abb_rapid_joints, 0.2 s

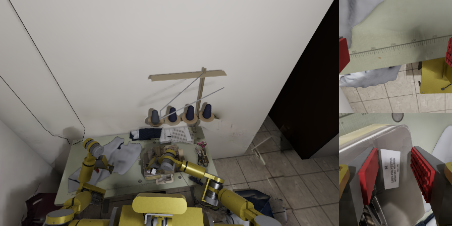R joints -47 112 -159 70 34 -77 84, 443 131 122, 10 45 -89, 11 88 46, 33. L joints -122 -83 109 -117 -26 144 -32, 402 435 165, -2 1 -100, -3 -100 -1, 83. Camera -104 -35 1294, 70 2 -72, 3 -100 0
T_ROB_R: MoveAbsJ [-46.8,112.1,-159.2,70.4,34.3,-76.7,84.0], vmax, fine, tool0;
T_ROB_R: g_MoveTo 32.8;
T_ROB_L: MoveAbsJ [-121.5,-83.0,108.5,-116.7,-25.9,143.6,-31.9], vmax, fine, tool0;
T_ROB_L: g_MoveTo 83.0;

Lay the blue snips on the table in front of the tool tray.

T_ROB_R: g_MoveTo 33.9;
